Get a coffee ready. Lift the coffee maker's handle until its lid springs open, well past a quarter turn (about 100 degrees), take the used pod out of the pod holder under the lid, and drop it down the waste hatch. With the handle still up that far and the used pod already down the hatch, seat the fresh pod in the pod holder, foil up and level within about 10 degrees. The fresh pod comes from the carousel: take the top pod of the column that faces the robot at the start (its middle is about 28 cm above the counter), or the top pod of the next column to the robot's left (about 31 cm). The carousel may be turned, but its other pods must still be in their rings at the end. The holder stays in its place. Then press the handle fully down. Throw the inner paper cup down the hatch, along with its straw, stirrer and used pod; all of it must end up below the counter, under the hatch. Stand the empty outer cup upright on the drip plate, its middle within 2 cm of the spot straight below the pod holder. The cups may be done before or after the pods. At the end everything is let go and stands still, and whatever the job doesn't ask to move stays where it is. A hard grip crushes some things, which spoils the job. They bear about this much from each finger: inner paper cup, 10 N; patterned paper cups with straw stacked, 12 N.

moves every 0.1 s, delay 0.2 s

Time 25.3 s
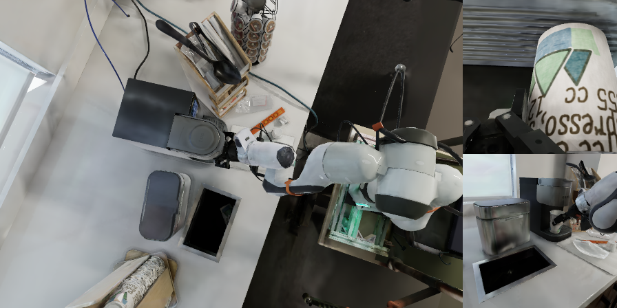C584 R479770287428567517477500403075e601660258

R501499500500501501511
hold
hold
hold
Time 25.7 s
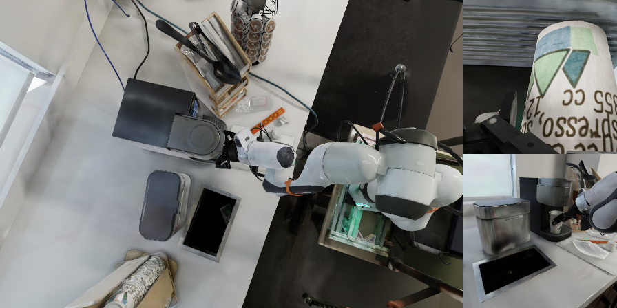C584 R479770287428567517477500403088e601660258

hold
hold
hold
hold
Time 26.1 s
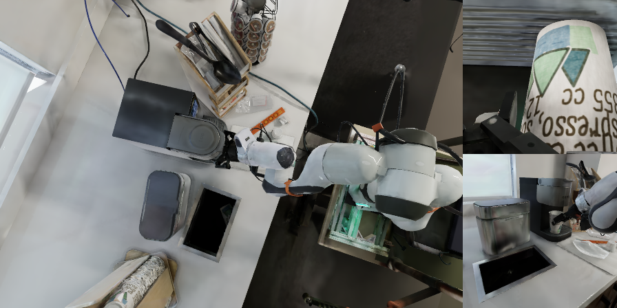C584 R479769287428567517476500403088e601660257

R502501500
R509494498
R517486496
R530472493
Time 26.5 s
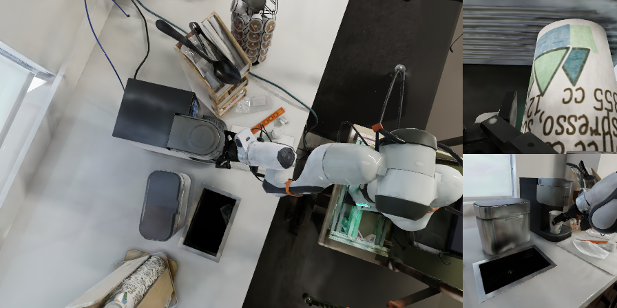C584 R479769287427567518476500403088e601659257

R542460490
R551447488501499501500
R557439486501499502500
R556436487502499505500
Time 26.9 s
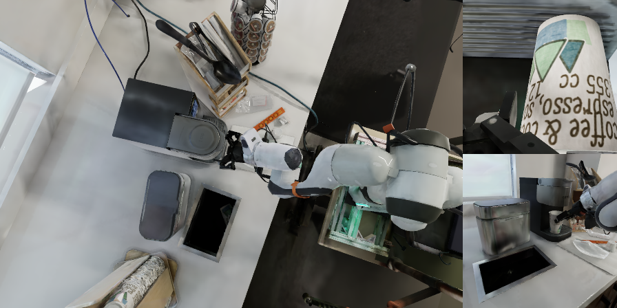C584 R485763286426565518476499403088e608655256

R553436488502499507500
R545445490503499507500
R537453491503499507500
R527467493503499505500
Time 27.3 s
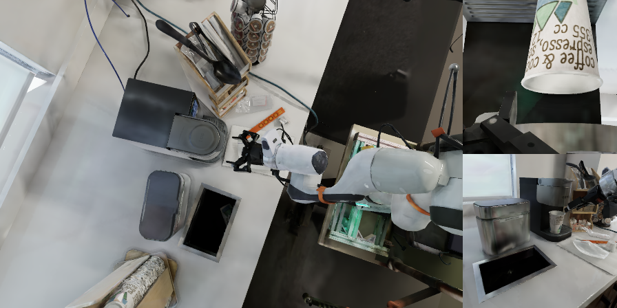C584 R497745283422560519476499403088e626647252

R519477495502499503500
R512487497
R506492498
R503496499
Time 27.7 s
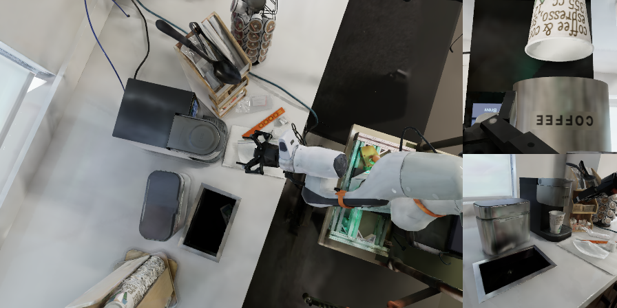C584 R505735281419555520476498403088e639644249

R501497499
R501497499
R500497499
R500497499
R500498499
hold
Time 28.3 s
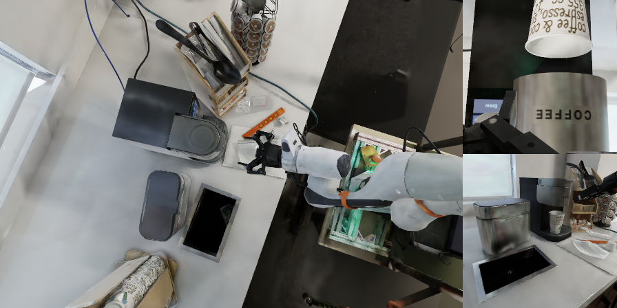C584 R506734281418554520476499403088e641644248

hold
hold
hold
hold
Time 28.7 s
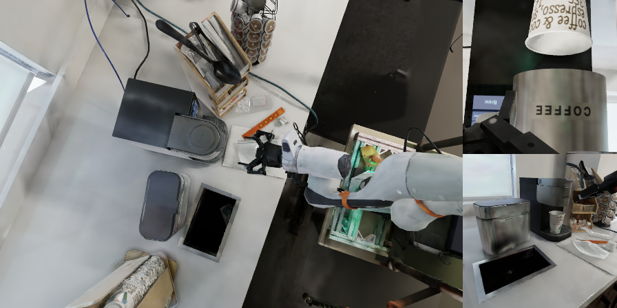C584 R506734281418554520476500403088e641644248

hold
hold
hold
hold
hold
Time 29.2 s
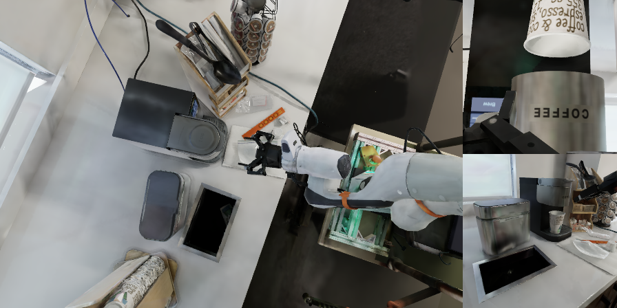C584 R506734280419555519477500403088e641644248

R493496503500500500460
R485493505500500501460
R472486508501500501460
R460481512501500502460
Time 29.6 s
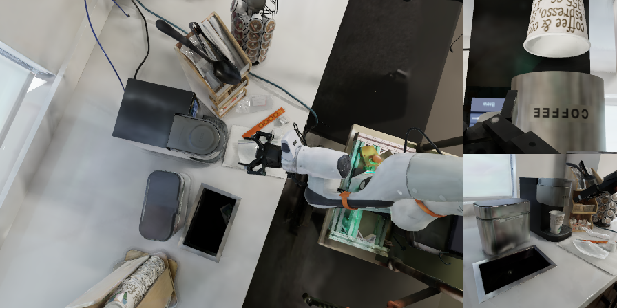C584 R505734280419555519477500403081e641644248

R458477513500500502460
R458476512500500501460
R468476511499501501460
R477475508499501501463
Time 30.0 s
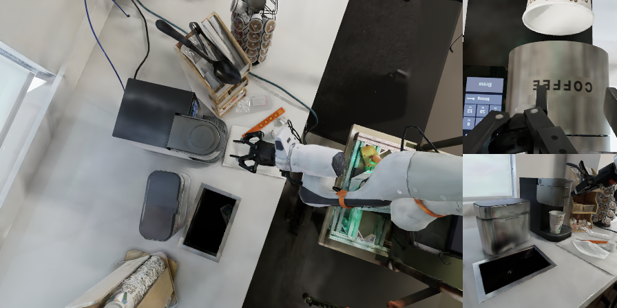C584 R498727282418554519478501403042e640644248

R484476506498501501472
R489477504498501501482
R491473503498502501491
R492469501
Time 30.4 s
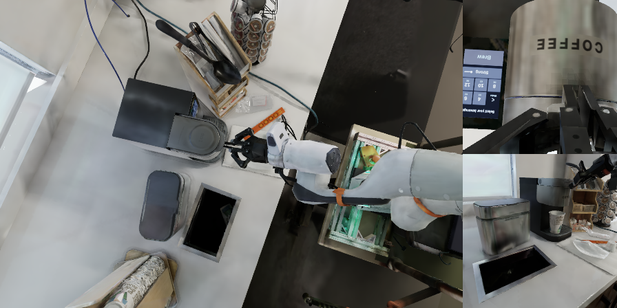C584 R493720284418553520478502402004e640644249

R489465501
R487462502497502501500
R483462503497502500500
R480463503497501499500
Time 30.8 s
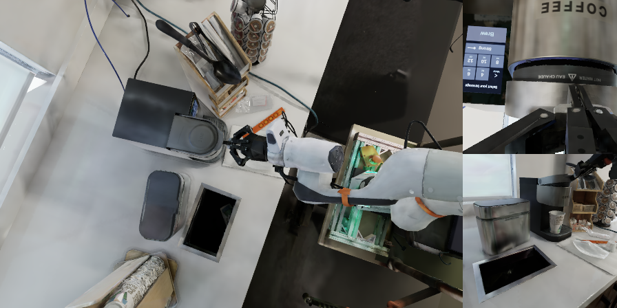C584 R491711284418553520478503402000e643643248

R478467503495501494500
R477471502494501490500
R478477502493501485500
R479482502493501482500
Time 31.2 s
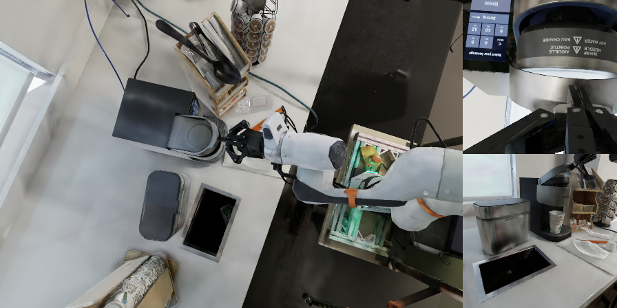C584 R488701286420557520477503403000e645643248

R481488501493500481500
R480494501493500481500
R480500500494500485500
R479504500495499488500
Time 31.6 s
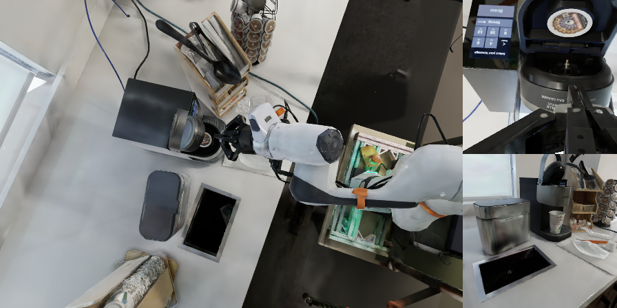C584 R488694286433572518476502403000e644643248

R479506499496499493500
R480506499497499496500
R482506498497499498500
R484505498
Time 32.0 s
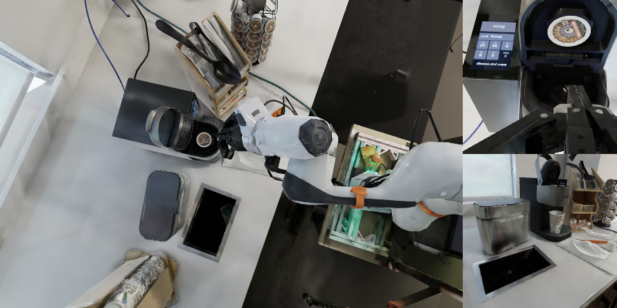C584 R487693287442580516476502403000e640644249

R485505498
R486505498
R488505498
R491504499
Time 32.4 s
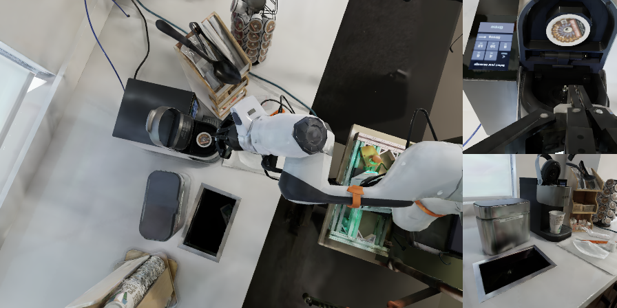C584 R485693286443581515476501403000e638644249

R495501499
R498499500
R501498500
R502498500
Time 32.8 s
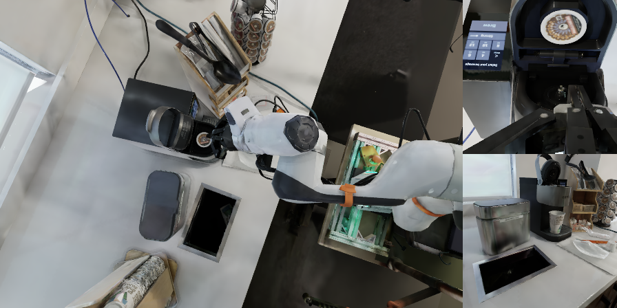C584 R482695286444581513477500403000e635644250

R502499500
R503500500
R503500500
R503500500
R503500499
R503500499
R502500499
R502501499
R502501499
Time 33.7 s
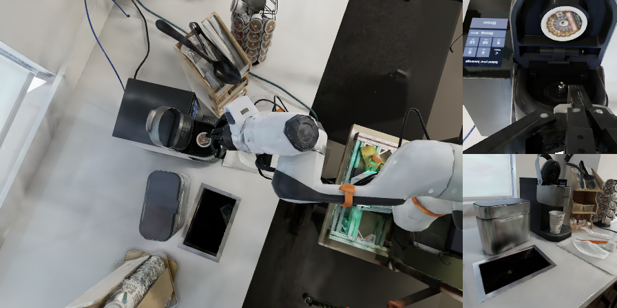C584 R482694286443581513477500403000e634645250

R502502499
R502501500
hold
hold
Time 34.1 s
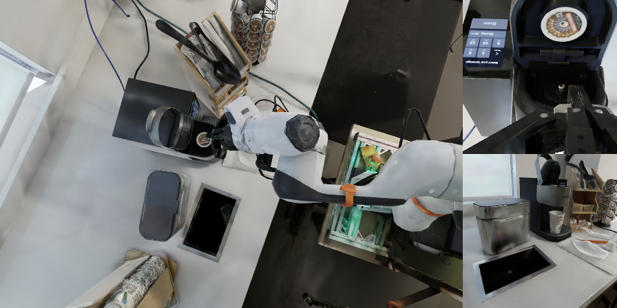C584 R483694286443581513477500403000e635644250

hold
hold
hold
R496510501500500496540
R493520502499500492540
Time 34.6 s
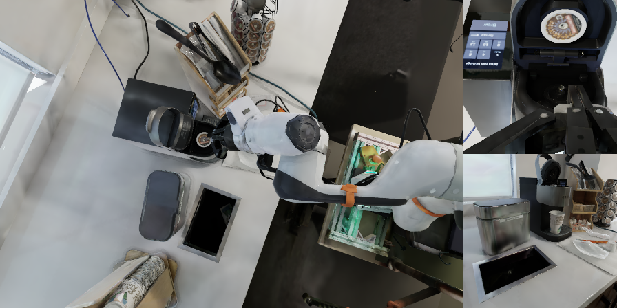C584 R483694286443581513477500403000e635644250

R488537503497500484540
R480549505495500479540
R473553507495500478540
R469554509496500480533
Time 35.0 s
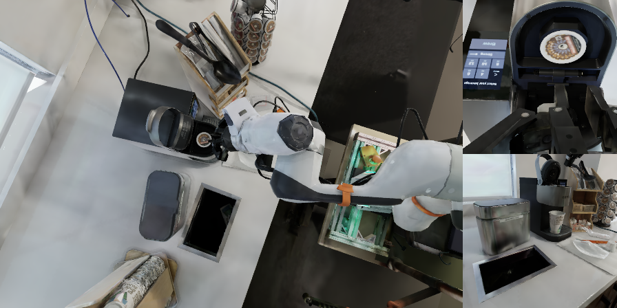C584 R485701286451586511477500403025e632645250

R471544510497501486524
R476534510499501492515
R483522509499501496506
R489514507
